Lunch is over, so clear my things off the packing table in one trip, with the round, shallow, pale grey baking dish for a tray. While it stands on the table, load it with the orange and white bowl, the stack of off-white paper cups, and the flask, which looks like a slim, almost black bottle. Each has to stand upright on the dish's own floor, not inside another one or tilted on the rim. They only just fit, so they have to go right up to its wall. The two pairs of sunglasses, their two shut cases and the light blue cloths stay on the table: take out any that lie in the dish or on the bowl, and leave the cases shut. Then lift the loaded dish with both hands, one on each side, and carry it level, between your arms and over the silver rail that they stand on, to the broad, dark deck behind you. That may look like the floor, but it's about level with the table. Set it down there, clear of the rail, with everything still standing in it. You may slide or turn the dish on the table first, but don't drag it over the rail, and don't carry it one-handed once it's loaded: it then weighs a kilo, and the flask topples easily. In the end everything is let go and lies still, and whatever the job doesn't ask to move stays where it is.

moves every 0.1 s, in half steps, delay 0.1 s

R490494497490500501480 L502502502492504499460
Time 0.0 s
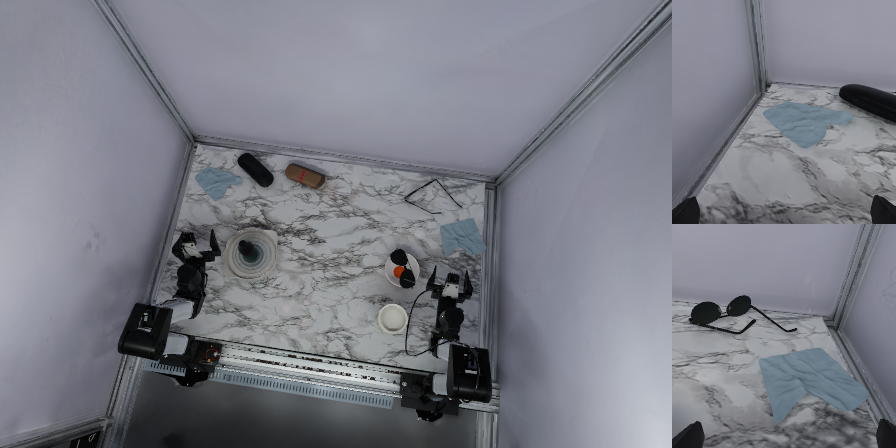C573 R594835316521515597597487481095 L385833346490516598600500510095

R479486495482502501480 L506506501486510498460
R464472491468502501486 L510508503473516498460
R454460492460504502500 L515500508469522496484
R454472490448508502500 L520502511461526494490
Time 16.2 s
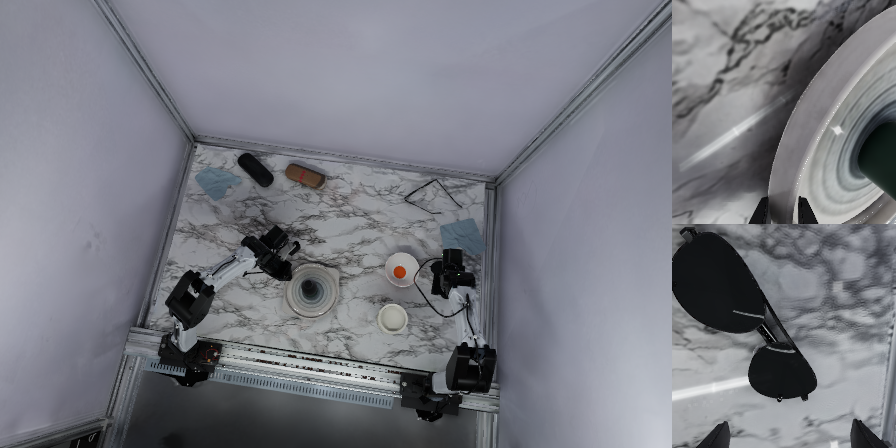C573 R593845301524597506595478478066 L460857311541587473575451456016

R408458503503482508500
R407458513507482509500
R404456520512482510500
R402456520512482510500
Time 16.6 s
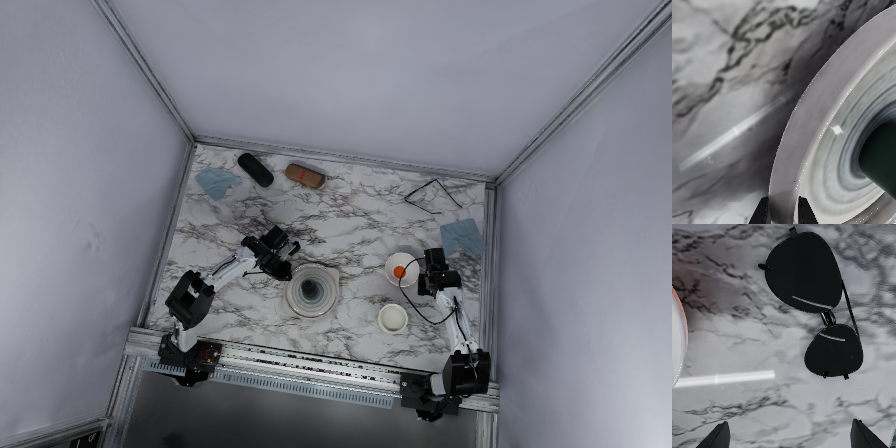C573 R580841302520598508598481490066 L459857311541587473575451456016

R402456520514480510500
R402456518514480510500
R401458516512480510489
R399458515512480510489
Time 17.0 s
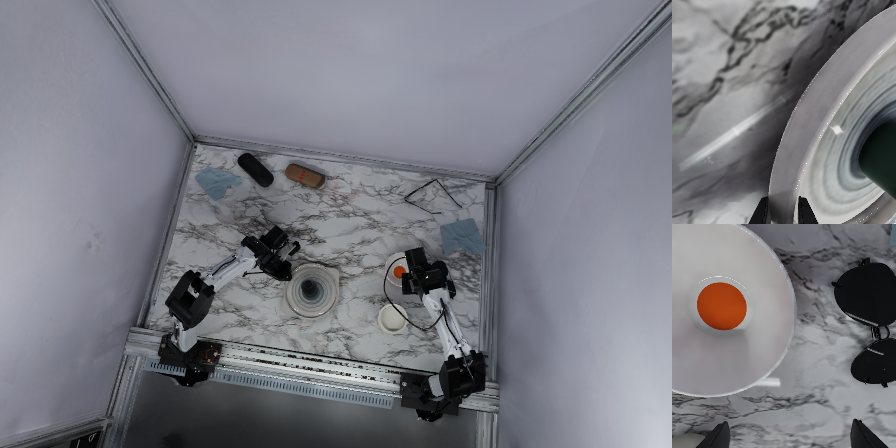C573 R566837304515598515599485501065 L459857311541587473575451456016

R399460515512480512492
R398466511510480511500
R398470509508480511500
R398470509508480511500
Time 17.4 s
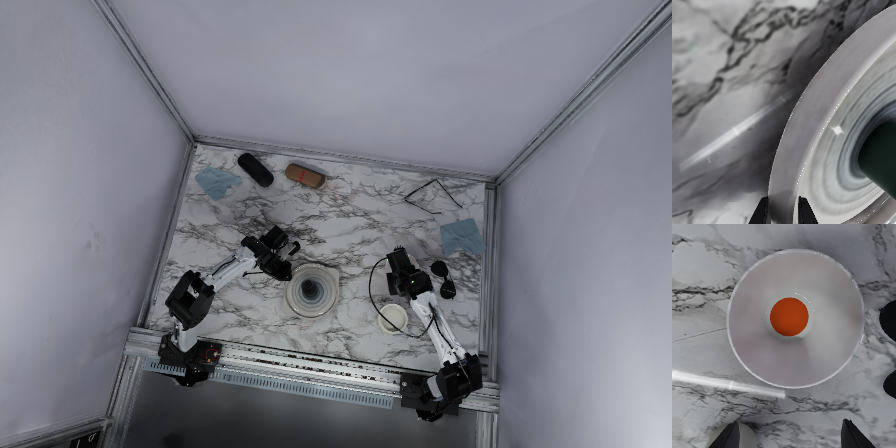C573 R552831306508597522599489513056 L460857311541587474575451456016

R398472505508478511500
R397472501508478511500
R397470501508478511500
R395470499510478511500
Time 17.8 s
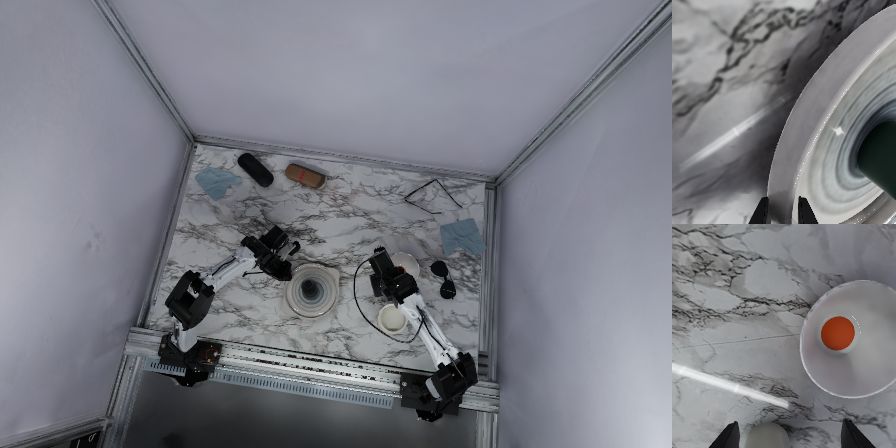C573 R537828306500597526596493525056 L460856311542587474575451456016

R394470497510478511500
R394470495510478511500
R392468493510478513500
R394468493510478513500
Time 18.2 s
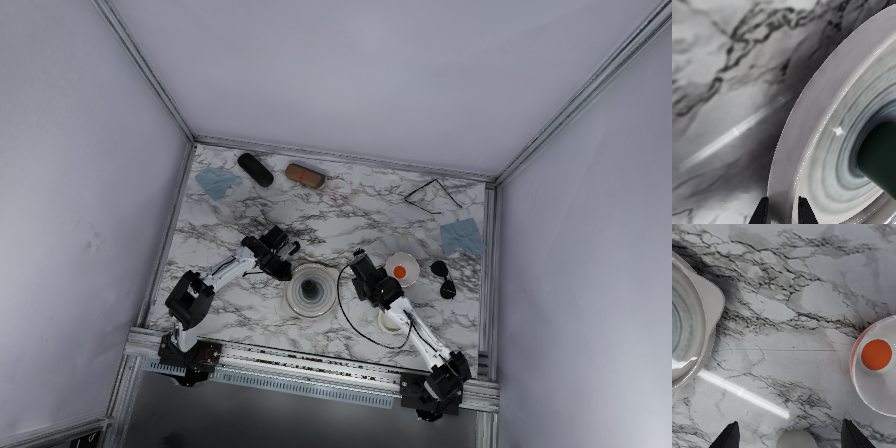C573 R523825305493595529593495538056 L460856311542587474575451456016

R393468489510478513500
R391466489510478513500
R391466487510476513500
R391466486510476515500
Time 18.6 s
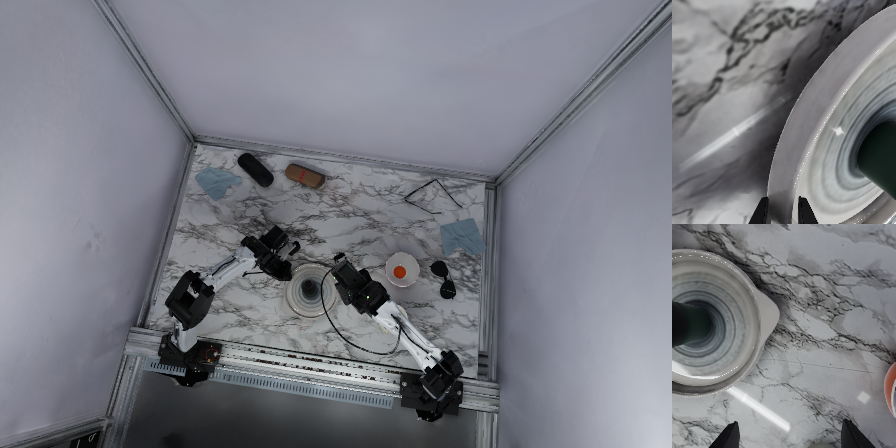C573 R509821303486594532588497548056 L460856311542587474575451456016

R396470483510476513500
R405470484510478513500
R415472488510480511500
R428474490508482511500
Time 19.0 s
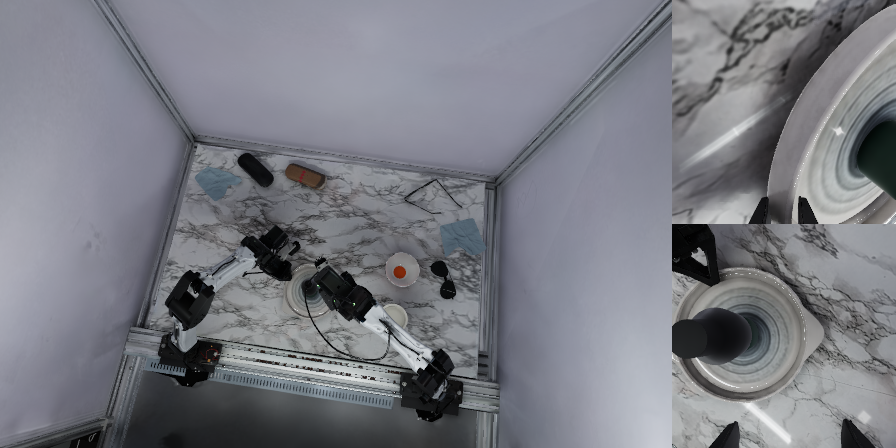C573 R497818299479592533582499557056 L460856311542587474575451456016

R439478495507486509500
R447480496507488509500
R451482495507488507500
R453482495505490507500
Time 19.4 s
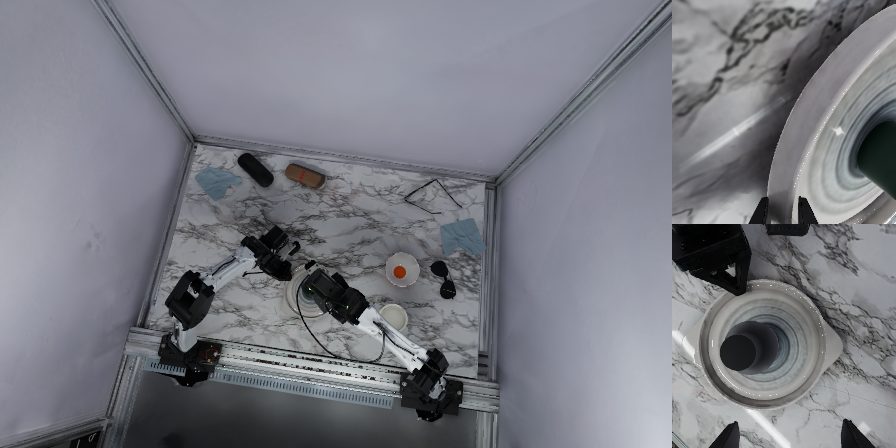C573 R491816298476591533579499561056 L460856311542587474575451456016

R453480497505490507500
R457482494505490507500
R460486492505490505500
R464486491505490505500
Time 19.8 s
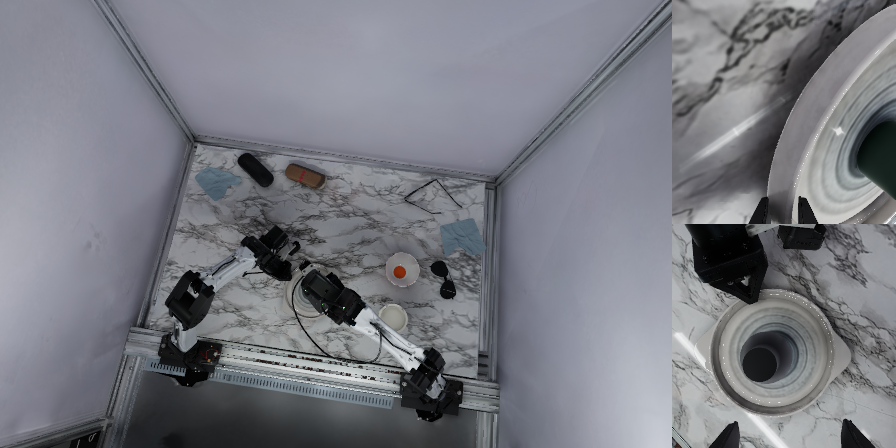C573 R487815298473590533577500563056 L460856311542587474575451456016

R467486493505492505500
R471488496505494505500
R475488498503494506500
R475488498503496506500
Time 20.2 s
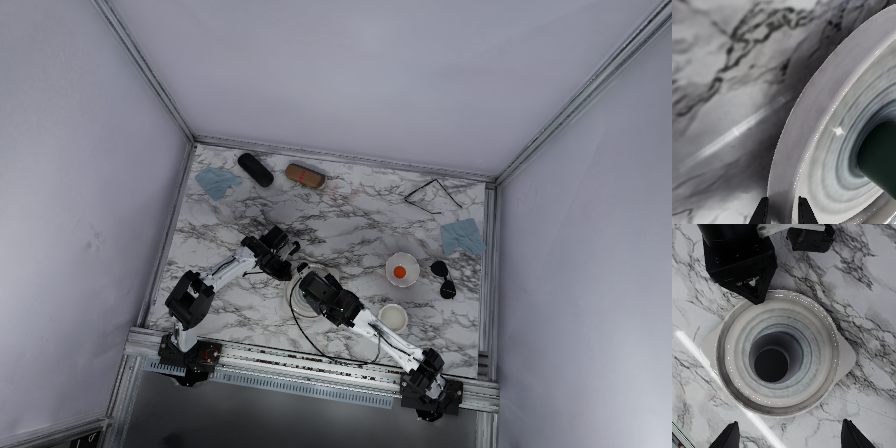C573 R486815297472590533576499565056 L460856311542587474575451456016

R475488498503496506500
R476488499503496506500
R480492499503496504500
R486496498
R492498499
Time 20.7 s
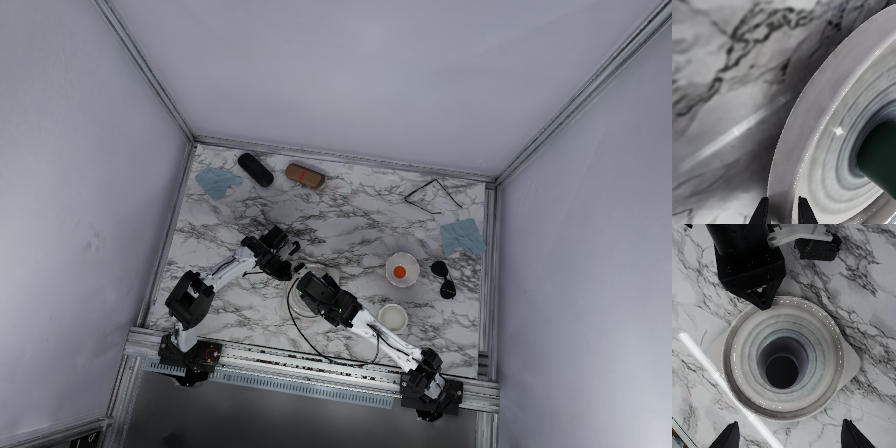C573 R483814297471589534575500566056 L460856311542587474575451456016

R496498501
R498496502
R498498502
hold
R495516507
R491534509502500502500
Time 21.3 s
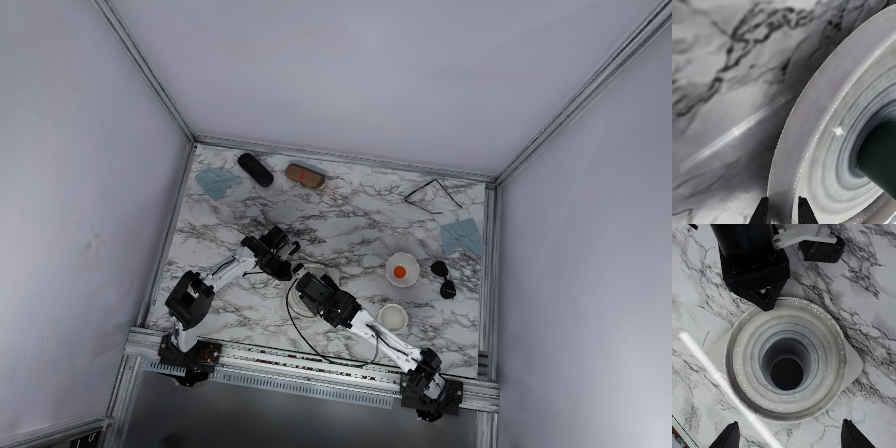C573 R482814297470589534575500566056 L460856311542587474575451456016

R486554514
R486574516
R486570518
R485566520
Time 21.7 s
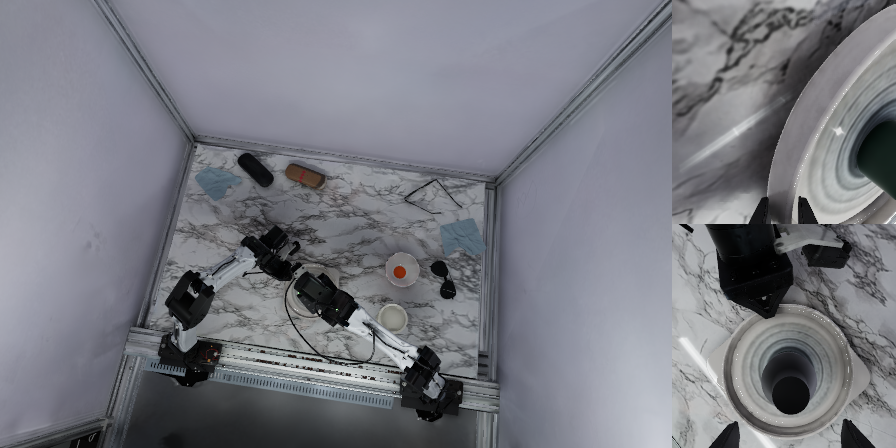C573 R480819299469588535575500567056 L460856311542587474575451456016

R490554516
R496544513
R503532508
R507526505
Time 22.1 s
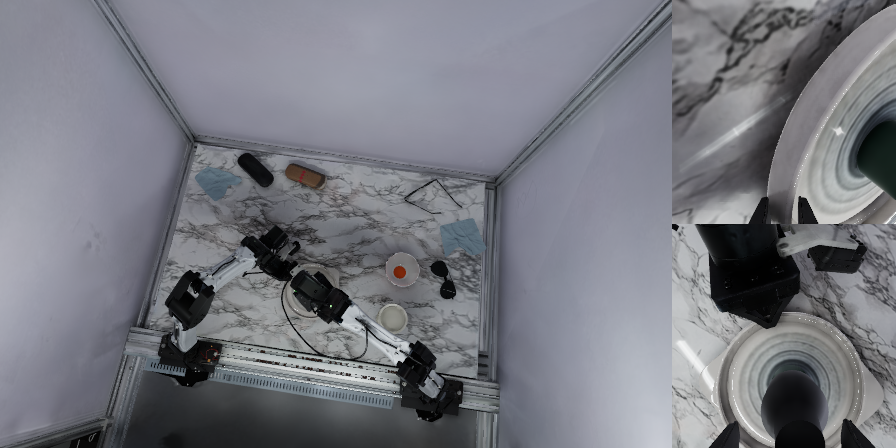C573 R477825301468588535574500567056 L460856311542587474575451456016

R510524503
R514524500
R514526500497502494500
R516526500497502494500
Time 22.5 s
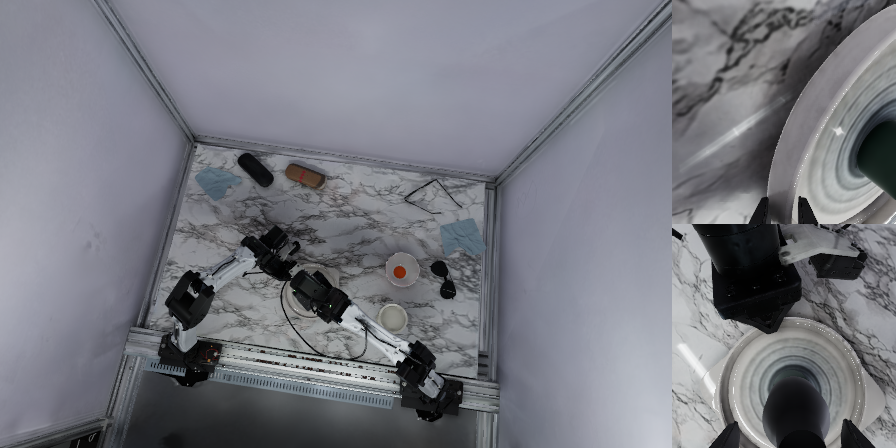C573 R476825302467587536574501567056 L460856311542587474575451456016

R514522498497502494460
R508510501498500498460
R502500502500500500460
R502498500500500500474
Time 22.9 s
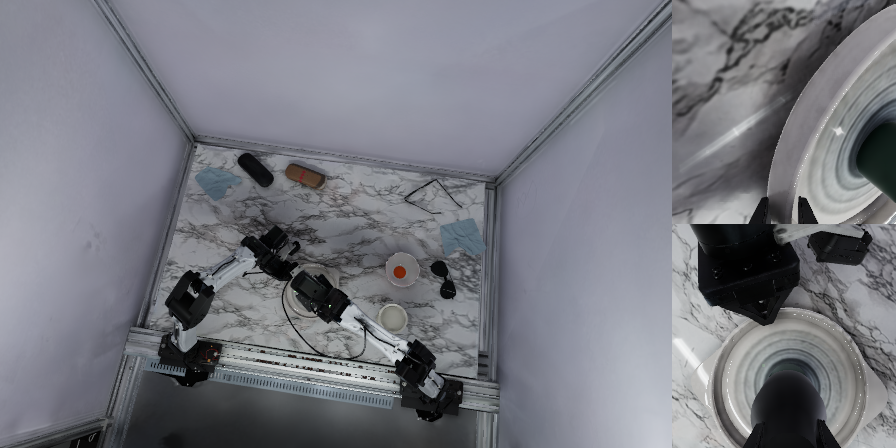C573 R478828301469589535574499567027 L460856311542587474575451456016

R500498500500500500474
R500498500500500500474
R500482500
R500464500
R502440498
R503416493
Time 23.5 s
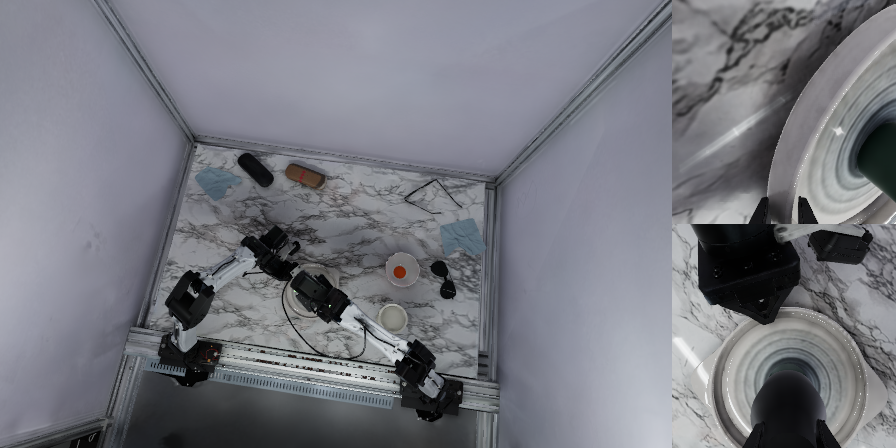C573 R478828301470589534574499567028 L460856311542587474575451456016

R507412477
R509414464507500507490
R511432466507502509490
R514434460507502509490
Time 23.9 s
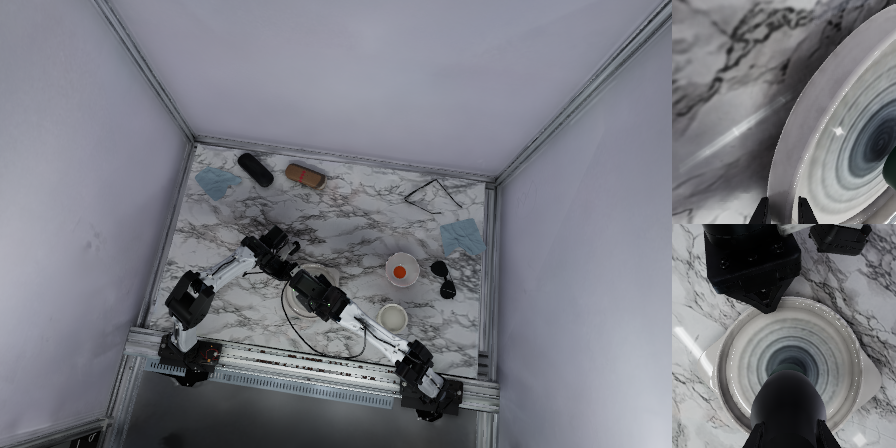C573 R479825298473592530574499568028 L460856311542587474575451456016

R512430460510504513490
R511426464512504514490
R508428469512504516490
R503428481514506516490
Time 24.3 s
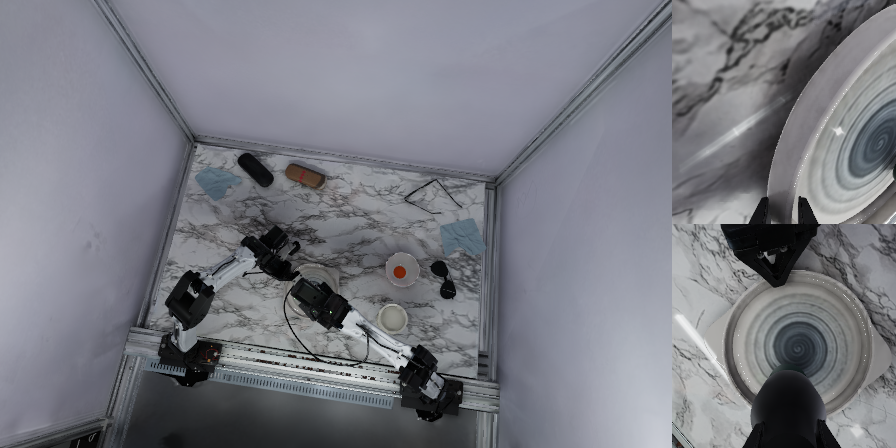C573 R482825292475593528573499569028 L460856311542587474575451456016

R500432488514506516490
R499434490514506516490
R501434490516506516490
R500434488516506516490
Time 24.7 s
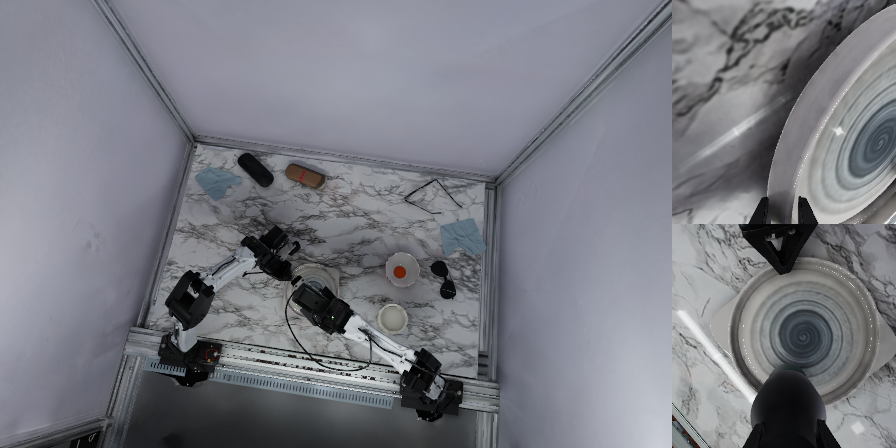C573 R483825289475593527573500569028 L460856311542587474575451456016

R497430490517506518490
R495430495517506518490
R496434499514506516490
R494436503514506516490
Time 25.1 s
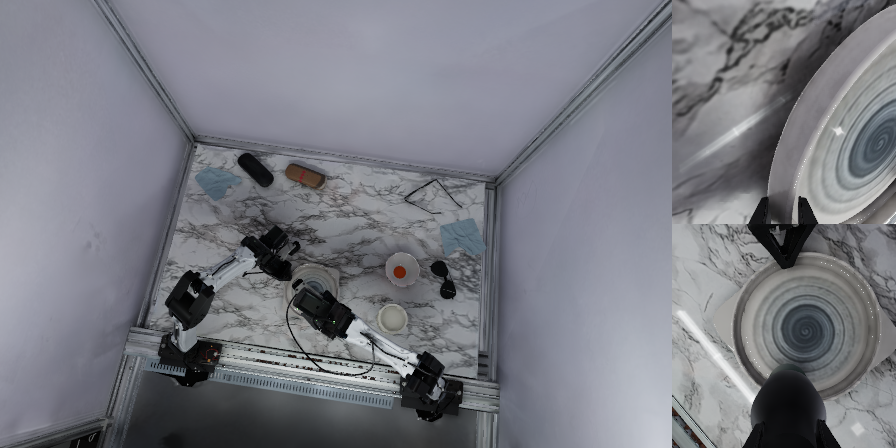C573 R483825287475593528573499569028 L460856311542587474575451456016

R495438505514506516490
R495438505514506516490
R495440505514504514490
R495452507512504512490
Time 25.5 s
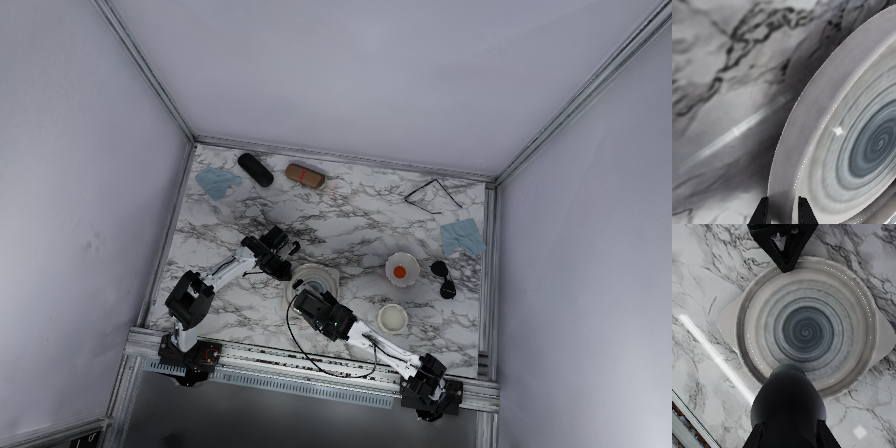C573 R483821286473591530574500568028 L460856311542587474575451456016

R495474507507502507490
R495492509
R495504507
R495504505
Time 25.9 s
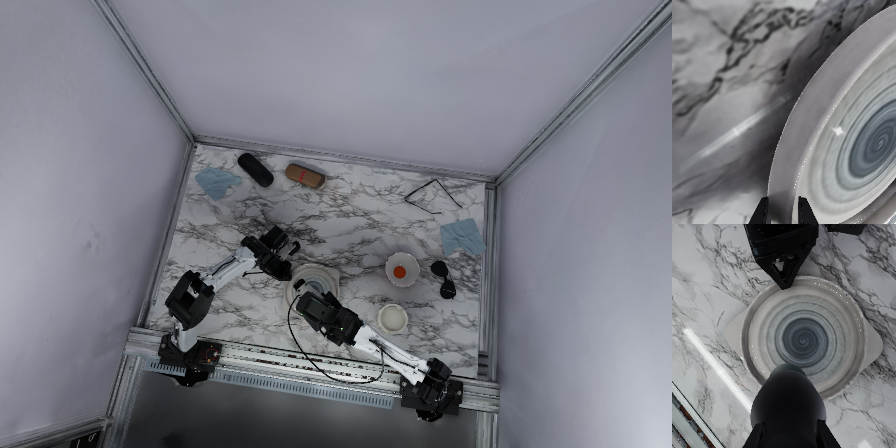C573 R483816286469589534574500567028 L460856311542587474575451456016

R495504505
R495504505
R495504505
R495504505
R496506503
R498508502
R500510502
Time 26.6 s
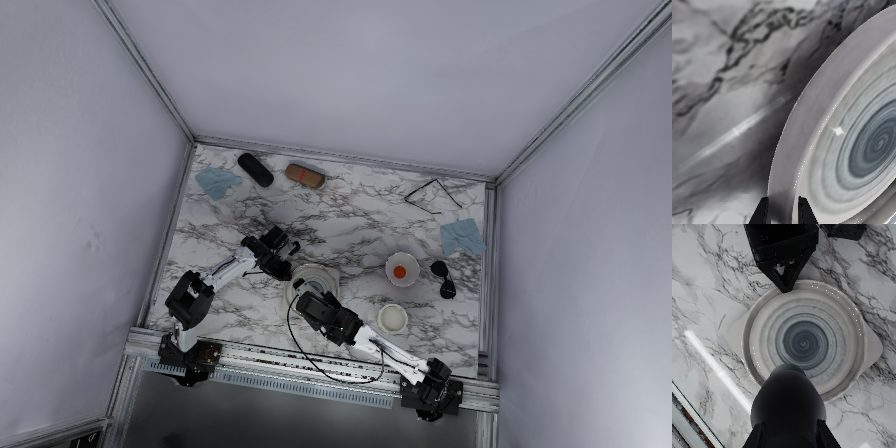C573 R483816287469588535574500567028 L460856311542587474575451456016

R500508500
hold
hold
hold
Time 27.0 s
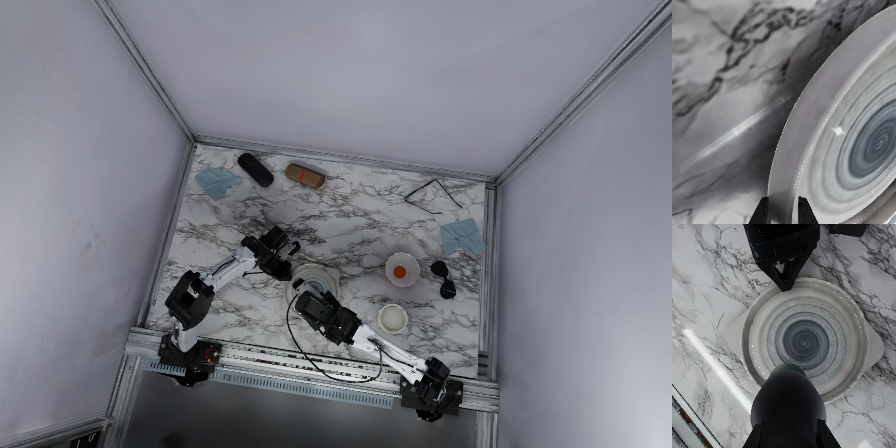C573 R482817287469589534574500567028 L460856311542587474575451456016

hold
R502516502
R502534502496500503490
R504546501
R508556497
R508538497
R504526497
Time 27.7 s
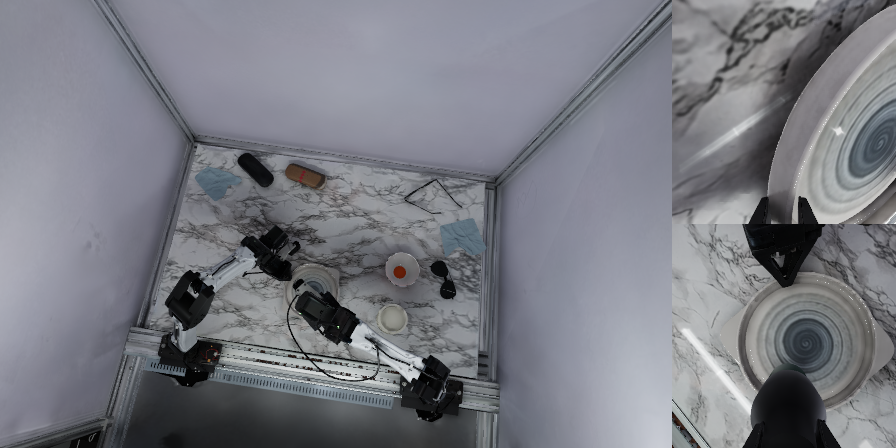C573 R482823287470589534574500567028 L460856311542587474575451456016

R501520496
R503522495
R509524491
R508522489
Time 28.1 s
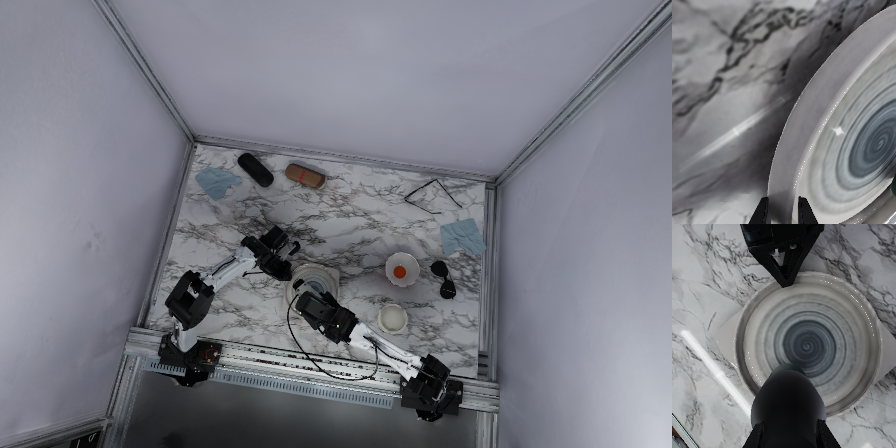C573 R482826288469589534575501567028 L460856311542587474575451456016

R508516489
R508516489
R508516489
R508514489
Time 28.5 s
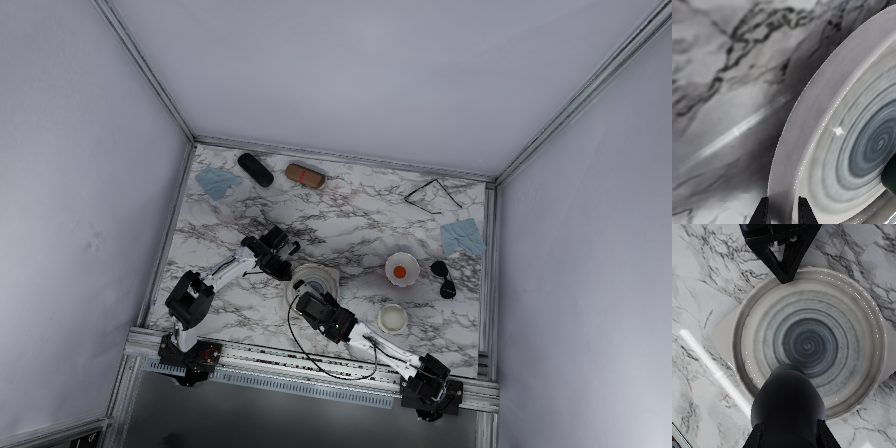C573 R482828288469589534575501567028 L460856311542587474575451456016

R510512486
R512512486
R514512486494498499490
R514512486494498499490
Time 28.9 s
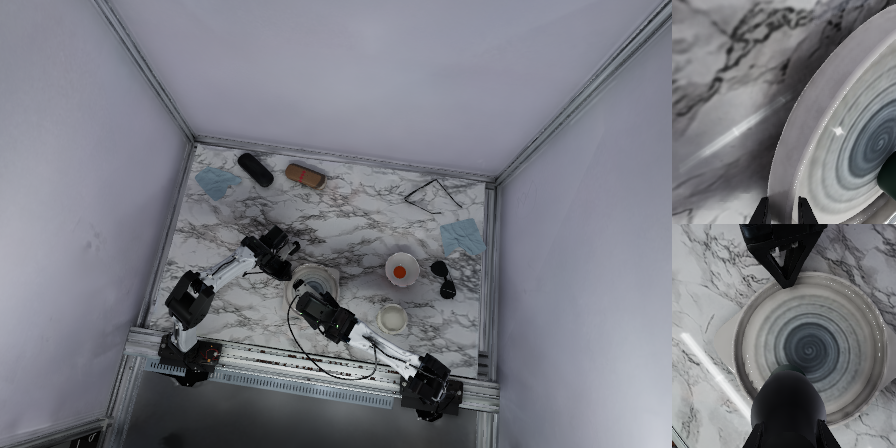C573 R481828288468588535575501567028 L460856311542587474575451456016

R514512484494498499490
R514512486493498497490
R512512488493498497490
R512512488493498495490
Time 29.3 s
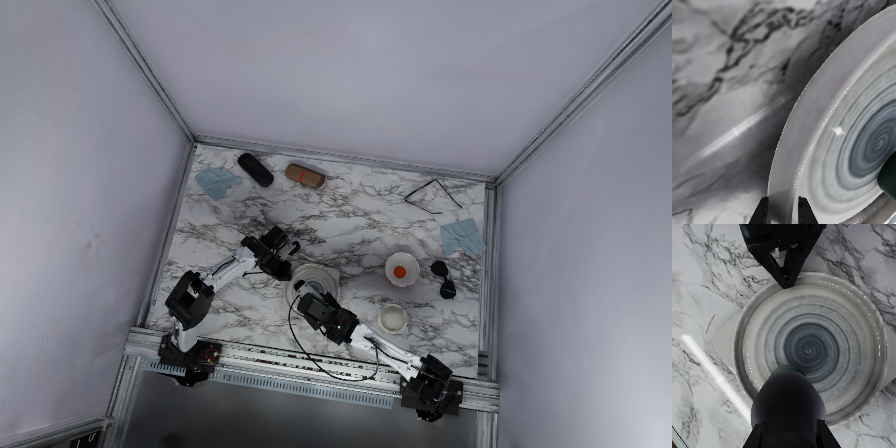C573 R482828288466587535575502567028 L460856311542587474575451456016

R510512488493498495490
R510512488495498495490
R510512488495498495490
R508512489495500495490
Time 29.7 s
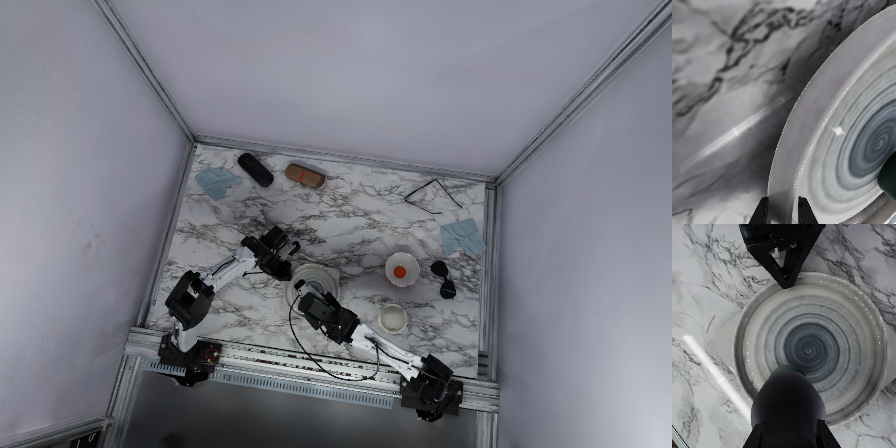C573 R482828288466587535574502567028 L460856311542587474575451456016

R509512491495500495490
R507510491495500495490
R509510493495500495490
R509510493495500495490
R509510495495500495490
R507510495495500495490
R505508495
R505508493
R505508493
R503508495
R506508497
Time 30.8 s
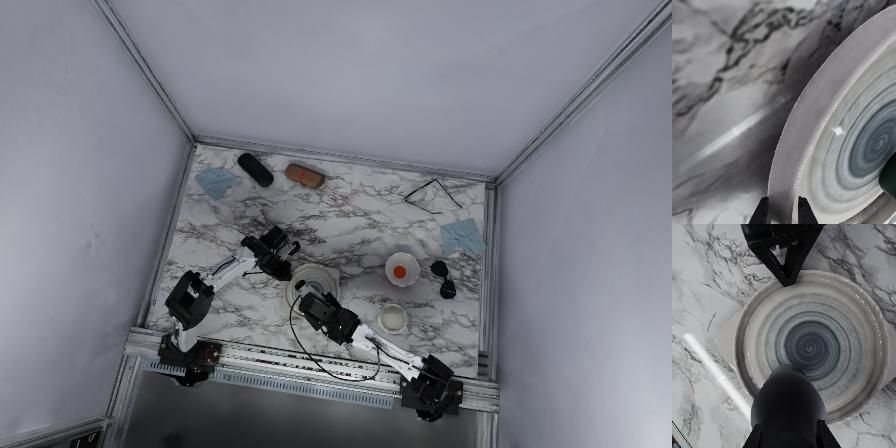C573 R482828288466587535574503567028 L460856311542587474575451456016

R504508497
R504506497
R502506498
R502506500
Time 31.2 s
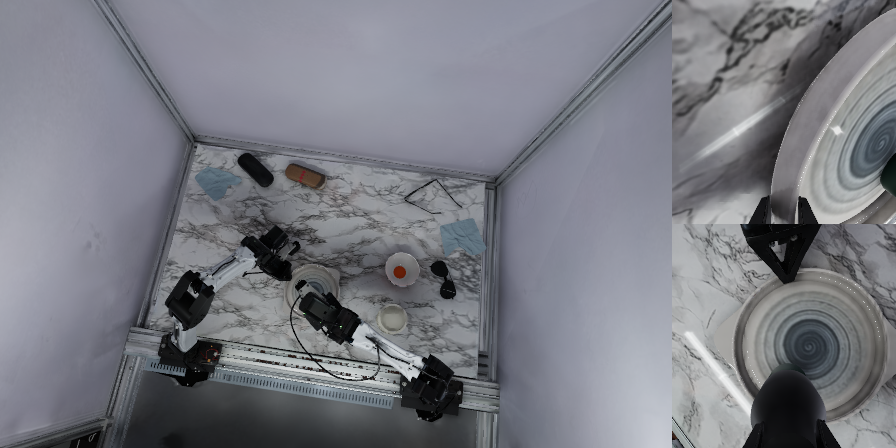C573 R483828287466588533574503567028 L460856311542587474575451456016

R500506502
R500506502
R500506502
R500506502
R500506502
R500506502
R500506502
R500506502502500500516
R500506502502500500516
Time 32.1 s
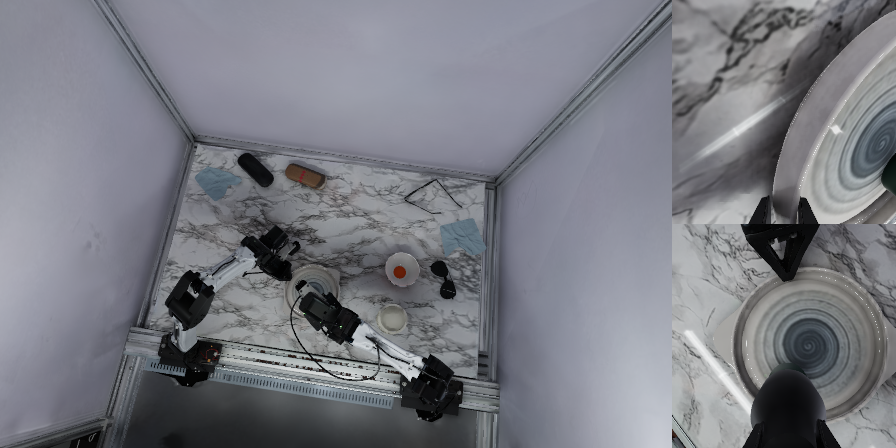C573 R483828287467588533574503567028 L460856311542587474575451456016

R500506502502500498515
R488488512507502507500
R479472519512502512500
R479470521512502514500
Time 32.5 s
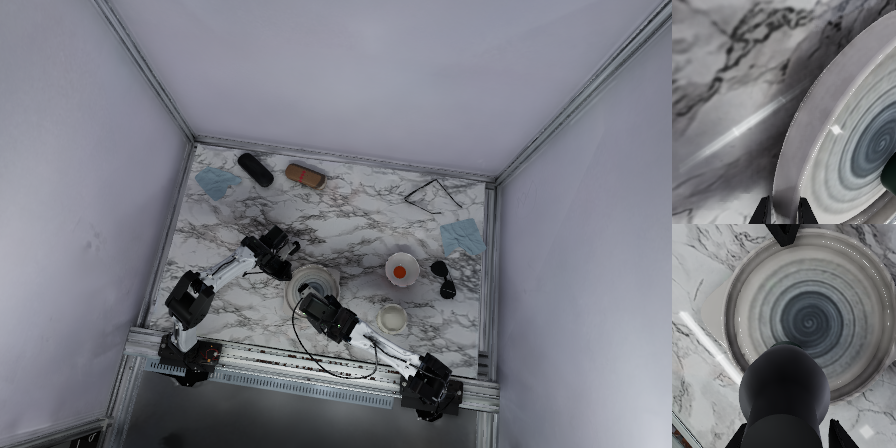C573 R486833284473592527574502567042 L460856311542587474575451456016

R479470521512502512500
R488450512512502512500
R498430502512502510500
R512400488510502511500
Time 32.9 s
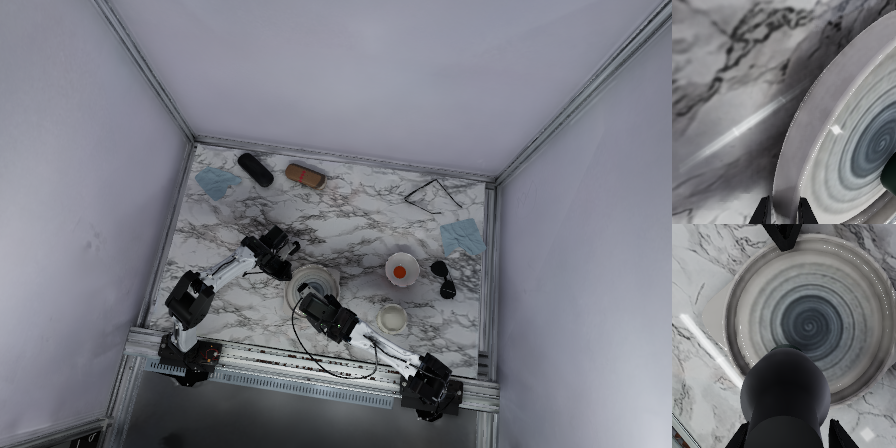C573 R486832285472592528574502567042 L460856311542587474575451456016

R525370476510502511500
R551360464508498513500
R575368457504496512500
R595406458501494508500
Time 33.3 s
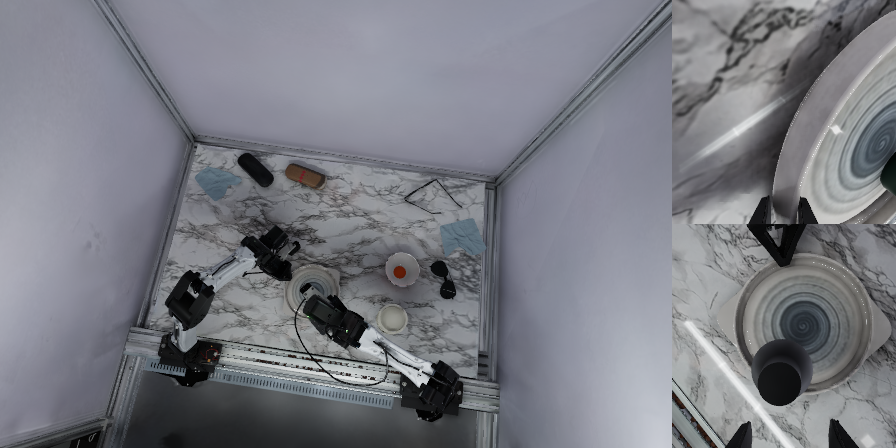C573 R489819283468589532574502567042 L460856311542587474575451456016

R602442463497492505500
R602474467494490503500
R599490470494486503540
R592490466497484507540
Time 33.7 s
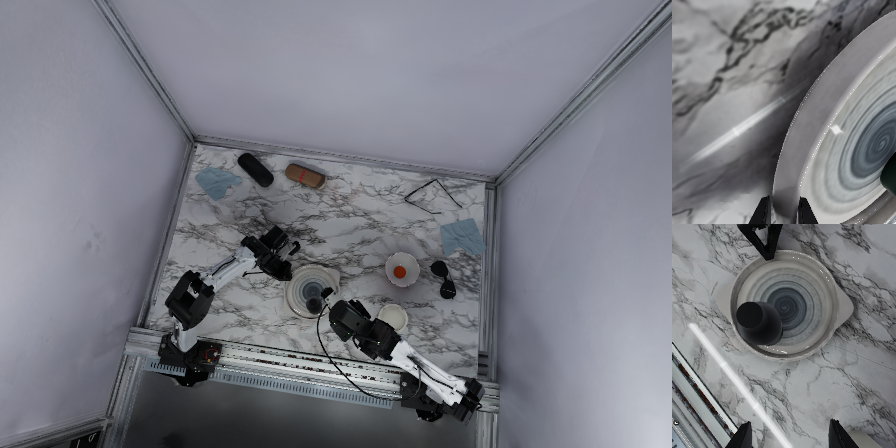C573 R503809279465587534574504567049 L460856311542587474575451456016

R586486467499482510539
R586486467502482514514
R584492468504480516509
R580498466506480515500
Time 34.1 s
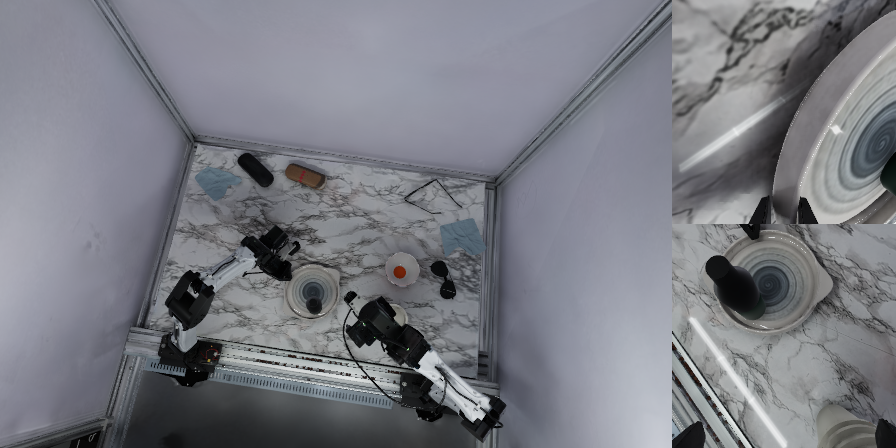C573 R519807276461586534572506569094 L460856311542587474575451456016

R574504467510478515500
R570506470512478516500
R567510472514478516500
R559510475516478516500
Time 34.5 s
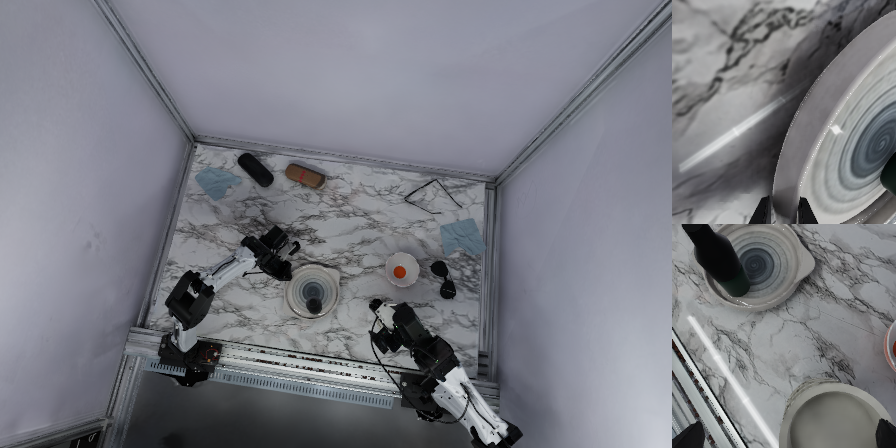C573 R534809273456582536571506571094 L460856311542587474575451456016

R545510477518476514500
R531510479516476512500
R521508481514476510500
R512504482512478510500
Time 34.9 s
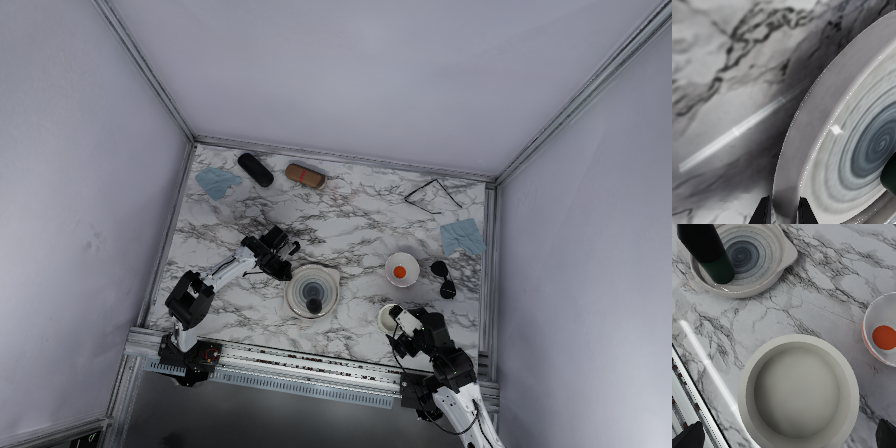C573 R545812271453578542569503572094 L460856311542587474575451456016

R506504483509480509500
R501504482507482509500
R501504482505484509500
R501504482503486510500
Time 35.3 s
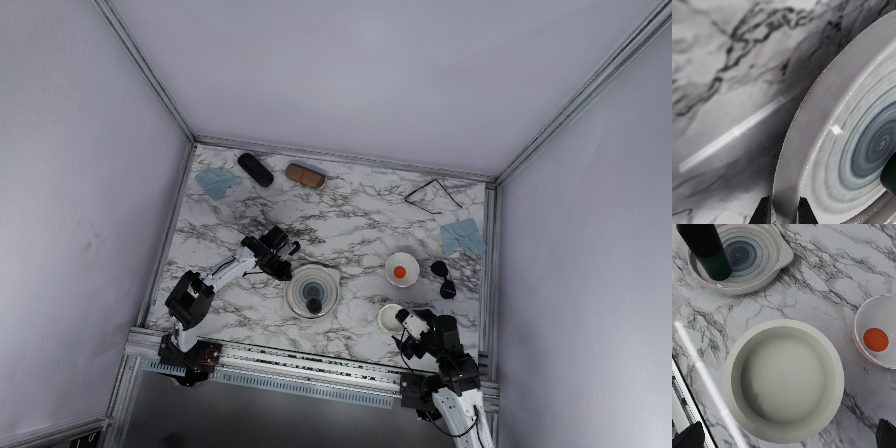C573 R549813271450575544567500575094 L460856311542587474575451456016

R501504482503486508500
R499504482503486508500
R497504482501486508500
R491502483501486508500
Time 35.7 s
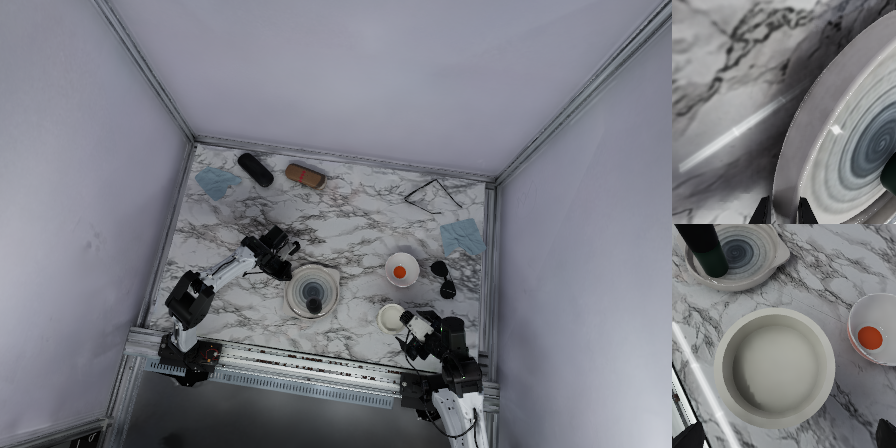C573 R552814270450573546566498575094 L460856311542587474575451456016

R488500484499486508500
R484500486499488508500
R484498486497490508500
R486498488497492508500
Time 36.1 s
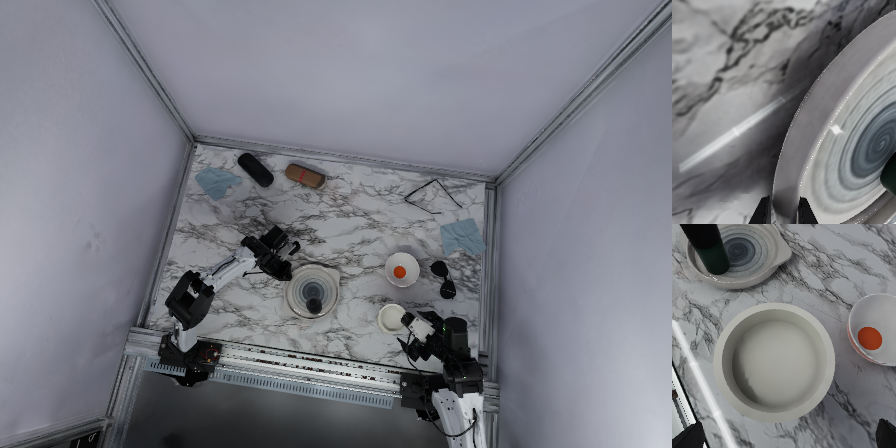C573 R553814270449573546565498576094 L460856311542587474575451456016

R486498488497492508500
R488498490497492508500
R491500493499494506500
R495500495
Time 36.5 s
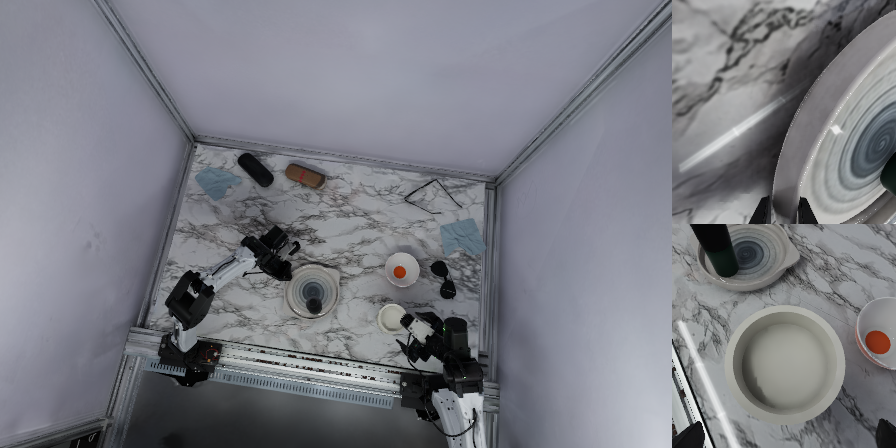C573 R551814269446572544562500578094 L460856311542587474575451456016

R497500496
hold
hold
hold
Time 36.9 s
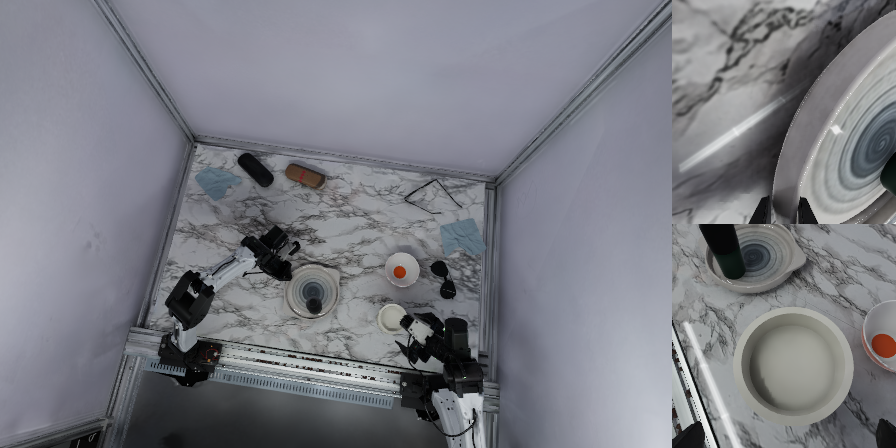C573 R551814268444571542561501579094 L460856311542587474575451456016

hold
R492516513500502498500
R483530523499504496500
R473544534499506496500
R468546545503508495500
R472540555505512495500
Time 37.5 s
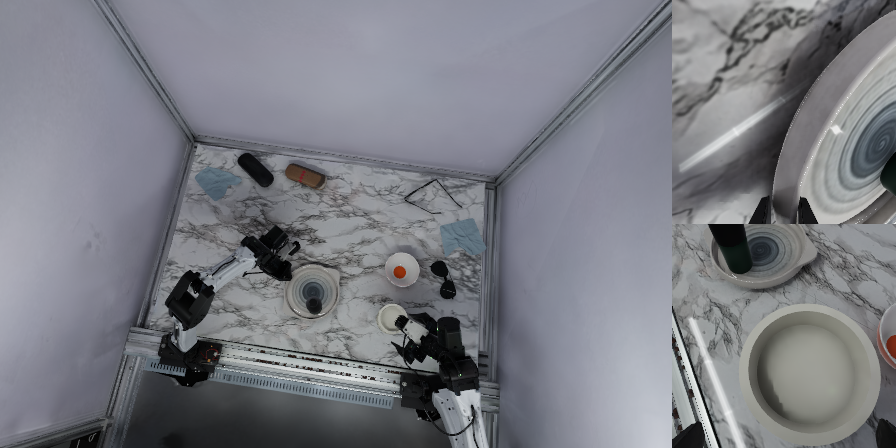C573 R547819268443572540559502581094 L460856311542587474575451456016

R476540554503514495500
R483544539497514496500
R487524538504512497500
R493504535510512499500
